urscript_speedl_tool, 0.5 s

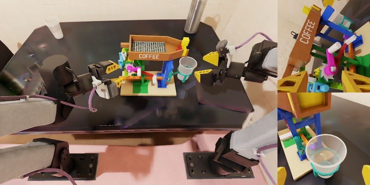R 243 408 409, -80 30 51, 54 1 84, 92. L -68 377 339, 86 12 49, 13 88 -45, 37. Camera 547, 0 82 57, 100 0 0

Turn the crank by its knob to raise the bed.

speedl(in_tool([0.000, 0.000, 0.000, 0.00, 0.00, 0.00]), a=5) # right
rq_move(3) # right
speedl(in_tool([0.021, 0.036, 0.062, -0.07, 0.06, 0.73]), a=5) # left
rq_move(156) # left
